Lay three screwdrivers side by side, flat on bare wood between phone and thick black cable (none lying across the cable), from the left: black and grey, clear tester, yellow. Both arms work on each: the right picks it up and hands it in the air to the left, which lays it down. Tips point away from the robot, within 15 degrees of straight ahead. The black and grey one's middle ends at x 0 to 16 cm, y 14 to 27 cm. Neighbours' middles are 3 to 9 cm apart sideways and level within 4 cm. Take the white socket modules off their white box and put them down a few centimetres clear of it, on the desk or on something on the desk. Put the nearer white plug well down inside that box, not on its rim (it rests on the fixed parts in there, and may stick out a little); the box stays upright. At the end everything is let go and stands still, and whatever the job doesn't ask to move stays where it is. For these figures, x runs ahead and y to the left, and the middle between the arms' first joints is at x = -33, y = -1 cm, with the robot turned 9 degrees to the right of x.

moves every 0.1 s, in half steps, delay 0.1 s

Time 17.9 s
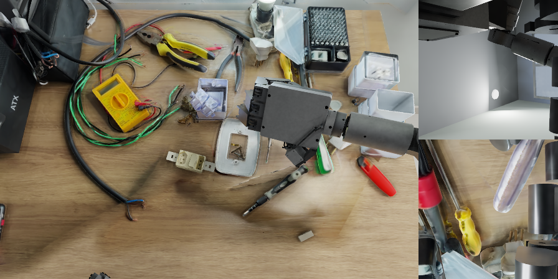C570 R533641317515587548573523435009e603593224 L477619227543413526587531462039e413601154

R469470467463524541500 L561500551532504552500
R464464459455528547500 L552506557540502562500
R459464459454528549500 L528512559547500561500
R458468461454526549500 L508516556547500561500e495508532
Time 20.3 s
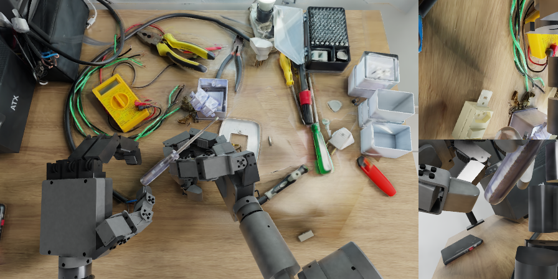C570 R481620283403475498523416451007e565612183 L468622278554579529457496590037e398609178

R500500500500500500506
R500500500500500500506
R500500500500500500506
R499500502504502493506
R498502503510504487506
R489494498509504489506
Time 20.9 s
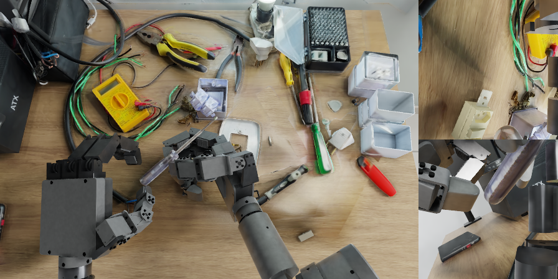C570 R481621283402479498519416449007e564612182 L468622278554579529457496590037e398609178

R483484494508504491506
R483478494505502496506
R485478493501502498506
R491488495500500500506
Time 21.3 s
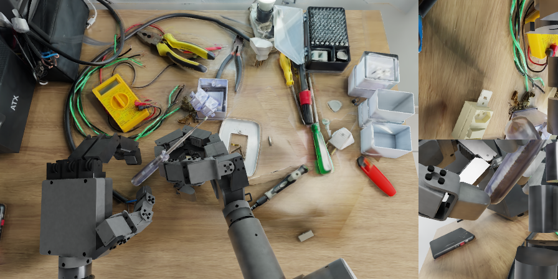C570 R477617282401484499513418445007e559611180 L468622278554579529457496590037e398609178

R498496499499500502506
R502500501500500500506
R500500500500500500506
R500500500500500500507
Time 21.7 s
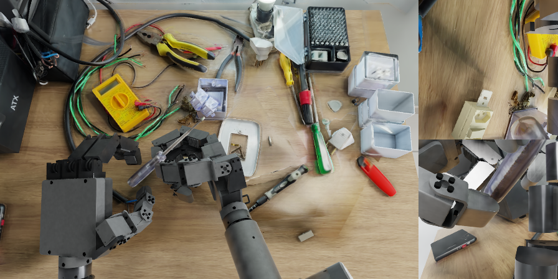C570 R477616281401484499514418445007e557611179 L468622278554579529457496590037e398609178

R500500500500500500507
R500500500500500500506
R500500500500500500506
R500500500500500500506
R500500500500500500507 L495498497500500500489
R500500500500500500507 L490494497500500500489
R500500500500500500506 L497500501500500500493
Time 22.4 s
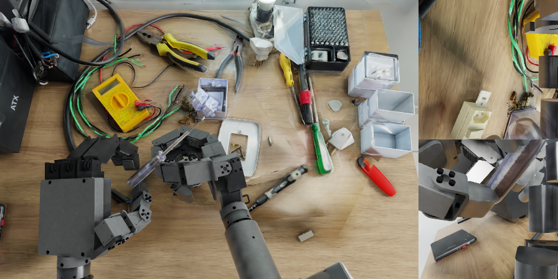C570 R477616281401484499514418445007e557611179 L467621278554579529457496590025e398609178

R500500500500500500506 L506506506500500500490
R500500500500500500506 L504504505499500502496
R500500500500500500506 L503504502
R500500500500500500507 L501504503500500500506
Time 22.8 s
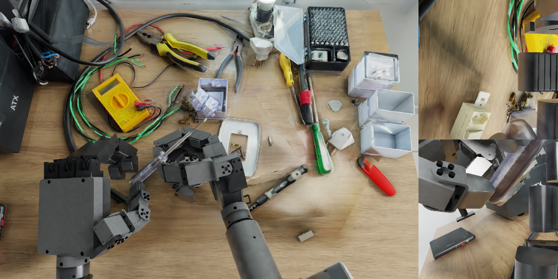C570 R477617281401485500513417445007e558611179 L467622278554579529457496590010e398609178

R500500500500500500507 L500502500500500500508
R498500499500500500506 L500500500500500500506
R498500499500500500506 L500500500500500500505
R500498500500500500507 L500500500500500500506
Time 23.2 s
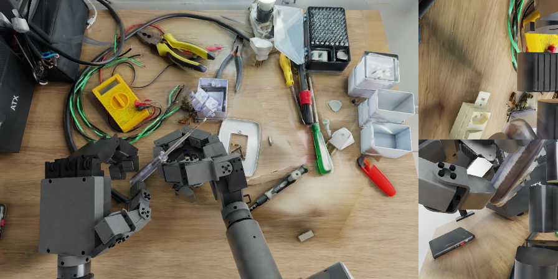C570 R477617281401485500512417445007e558611179 L467622279554579529457496590010e398609179

R500500500500500500507 L500500500500500500506
R500500500500500500506 L498502499500500500506
R500500500500500500506 L498502499500500500505
R505502499500500500522 L500500500500500500505
R511502497500500500522 L500500500500500500506
R512502496500500500518 L500500500499500502506
R512502496500500500513 L500500500500500500506
R524502498500500500505 L500502500500500500506
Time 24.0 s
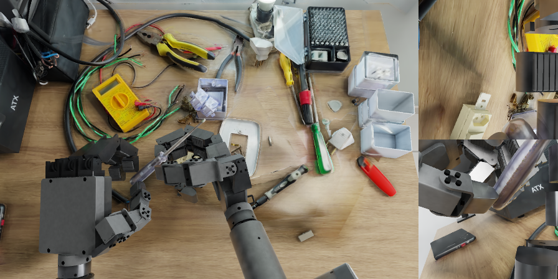C570 R479616281401484499513418444030e560611179 L467622279554579529457496590010e398609179

R538504499 L500500500500500500506
R555506503505500496514 L486502492502498497505
R568506508509498494514 L472506485504496493505
R556504515521494485540 L450514474506494487506
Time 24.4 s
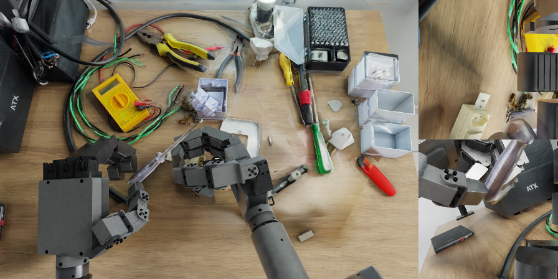C570 R488617281401485499513419443041e568613179 L465622278555578530456496590010e396609178

R540502519532490477540 L433520464507492481506
R542502528543486468540 L409530468499486471505
R551504536554484458527 L393538475491480462505
R558508540557482453511 L408544493475472464506
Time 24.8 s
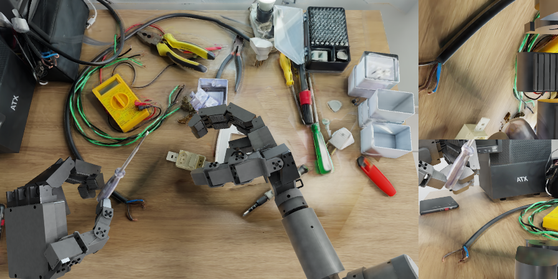C570 R498617286401507489504436423100e582614184 L449627272567565537449504586010e387610173

R562512540553480450500 L429546509460468469506e508498484
R566514542551476447500 L455538508452462483506e556496492
R567518543550474444500 L472534504446458500506
R569520544547474442500 L482528480447460515506
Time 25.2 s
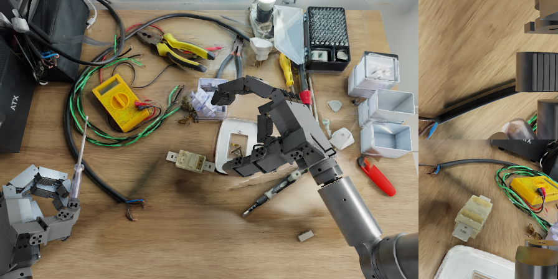C570 R512620295414549484501471404105e596611192 L434636272566567535430536562010e392609169

R571520545542474442500 L485526456447464526506
R572518544541472440500 L475528433452468534505
R575520543539472439500 L463530419458470538505
R575518543536472440500 L460524427469476535506e540480515
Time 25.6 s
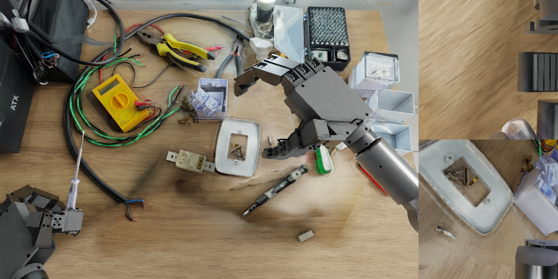C570 R527624304448585492516500401106e605605203 L429643261540589520410535526010e415603170

R575516543535470439500 L462514439478480529506e519490514
R578514540531470437500 L465512450485482524506
R578514540531470437500 L468508460489486519506
R581514540530468439500 L473512472493492512506
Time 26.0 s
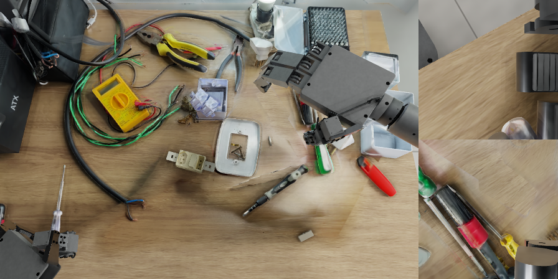C570 R544628313493599510542512410106e612595215 L420647248518598508402517508010e421600172

R578510538527468439500 L479518480496496507506
R567508531522472448500 L482516487498498503506
R559506526517476457500 L486514492500500500506e483510501
R542512528511484470500 L493510496500500500506e485508505
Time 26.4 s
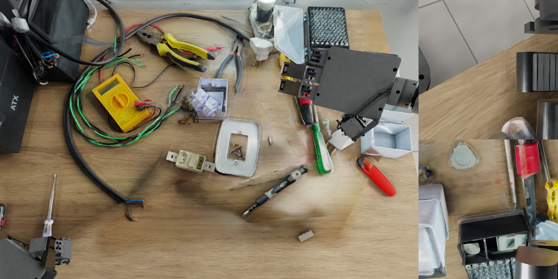C570 R559631320529590532566505425106e615585225 L416650244513599506401513504010e420600172

R526520530507490481500 L497502501500500500506
R511524528502496492500 L500500500500500500506
R503528523 L500500500502500501506
R502514513 L502500501500500500505
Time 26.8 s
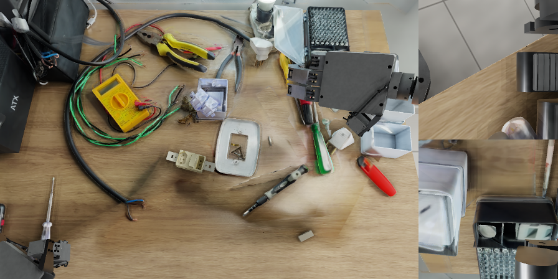C570 R565636326539584538571499429106e613580231 L415651243513599505401513504010e418601172

L500500500500500500505
L500500500502500501506
L500500500500500500507
L500500500500500500506
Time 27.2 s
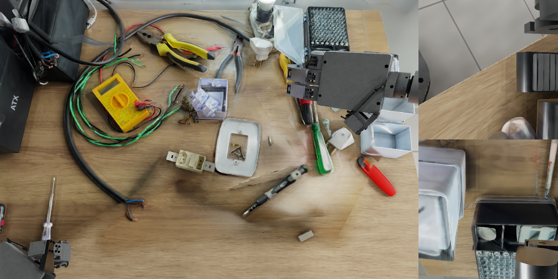C570 R565638327539584538571499429106e611580232 L415651243513599506401512504010e418601172

L500500500500500500505
L500500500500500500506
L500500500500500500506
L500500500500500500506
L501496498500500500517
L501492498500500500517
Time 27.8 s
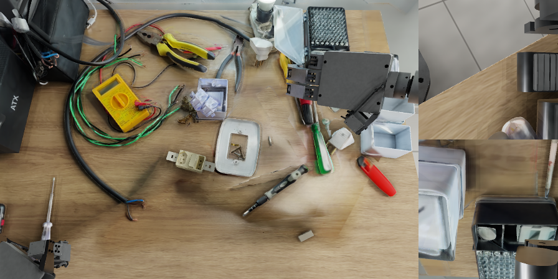C570 R565638327539584538571499429106e611580232 L415651243513599506401512504013e418601172

L501492498500500500512
L502492497500500500508
R502506504 L501496498
R505514508503500499500
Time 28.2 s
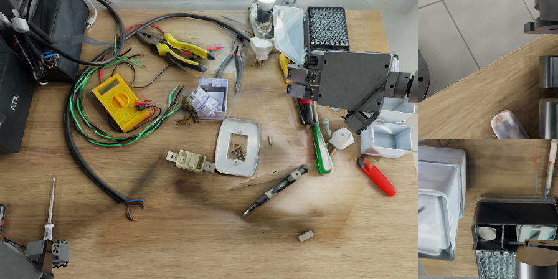C570 R565638327539584538571499429106e611580232 L416649243513599506401512504026e418601172

R503514507 L501492503493506503500
R501514503 L501484503487512506500
R498512499 L503482507487514506500
R497508498 L504480509487516506500
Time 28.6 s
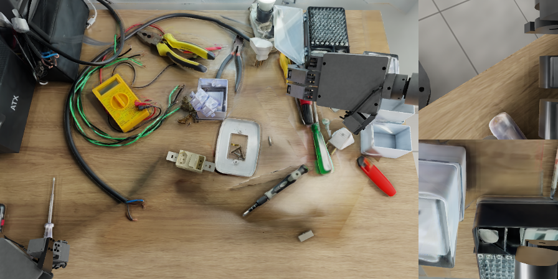C570 R566641328539584539571500429106e609580233 L416647243510599499401510508026e418601171

R487504499 L521480527492518498500
R479500499 L540484543497518486500
R473500498 L560478562504522474500
R470500496 L573472580510524464500e490510529
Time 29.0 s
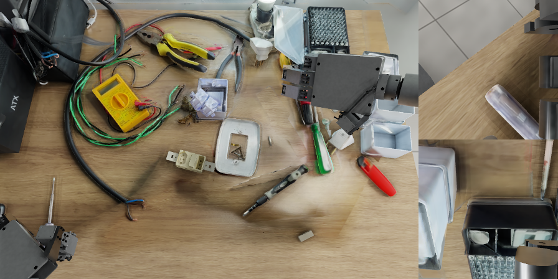C570 R562641328539584539571500429106e608580233 L422643250514599492404516522026e417602171

R472502497 L572476581520526451500e462522524
R476502497 L568480581531526441500
R486482492 L555484564539524444500
R497466489 L543486549544522447500
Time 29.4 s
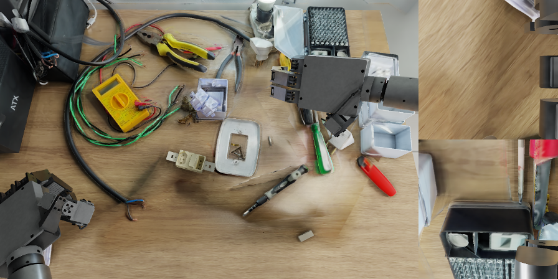C570 R556640327538584538571500429106e607582232 L437637268551586504422544545026e408606175

R491476492500504507487 L541484529546524458510
R477486495500510516487 L542480516550526467510
R453506497496518530472 L560474508549528492505e441508520
R437520499496524542469 L576470506549528516500e485502540
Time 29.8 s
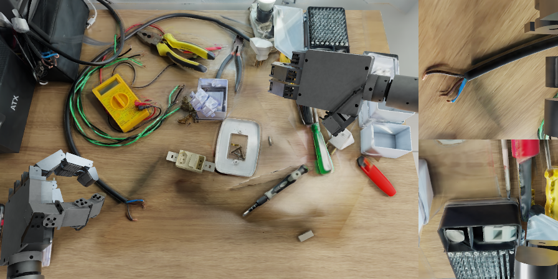C570 R553636326533587536566506425071e608585229 L448633274576562520447542574035e390610173

R437526499495522539485 L580464515537520524500
R439528500496518533477 L575468522521512534500
R453528504498510520500 L557476518512508523500
R467528508499504506496 L537484513505504515500
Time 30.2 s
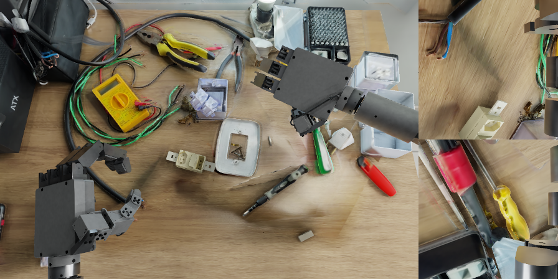C570 R540641326514594531551520416032e598593225 L464627277567570524454514587035e394610180

R484516504 L516492508503500507500
R500500500 L500500500500500500500
R500500500 L500500500500500500500
L492508498
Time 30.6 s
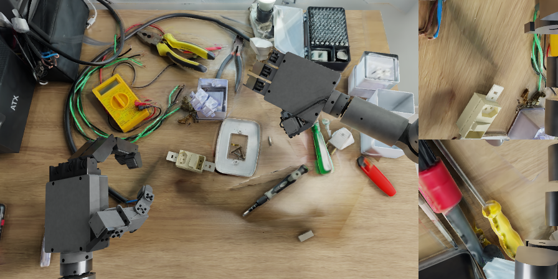C570 R537644327513594530550520416027e594594226 L467625278565572525454510588036e397609182

hold
hold
hold
L503494502501500498500e512498484
L509486505504500498500e538490448
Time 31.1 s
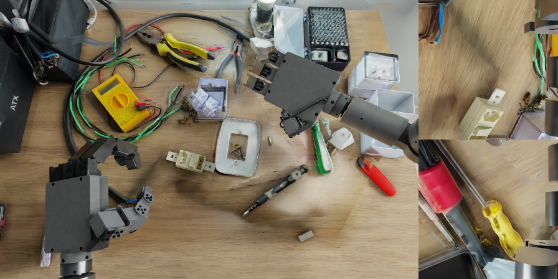C570 R537644327513594530550520416027e594594226 L467626278564573525454510588036e398609181

L505492503e555482428
L498508499498500503500e542482442
L498510499e520490475
hold
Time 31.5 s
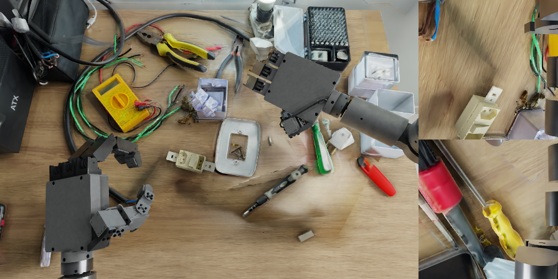C570 R537644327513594530550520416027e594594225 L467625279564573526454510588036e406606170

hold
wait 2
R509494496500498496508
R519486493501494491508
R518488494500494493500
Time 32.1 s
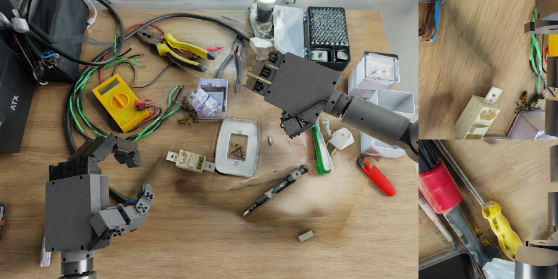C570 R538643326514594530551519416032e595594225 L467625279564573526454509588036e407606170

R520490498500496493524
R523490497502494489524
R527490498503494488510
R528490496502494489500
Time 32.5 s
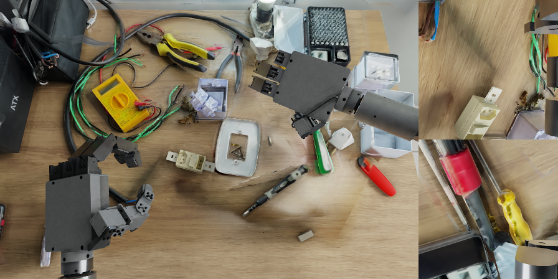C570 R542641326519593531556516419055e601592226 L467625279564573526454509588036e407606170

R526490495500492488500
R515494498500496493500
R518494501501496494516
R525494501502494489516
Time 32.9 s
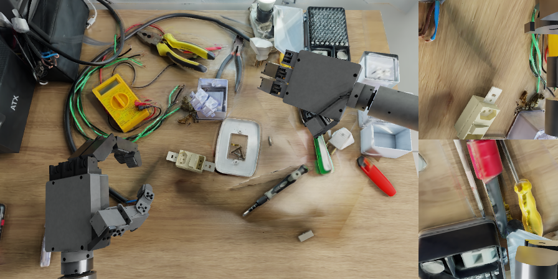C570 R547639325524591533560512421060e605589227 L467625279564573526454509588036e407606170

R528496500500494488507
R528496500500494488517
R528494500502494489516
R528496500502494489507
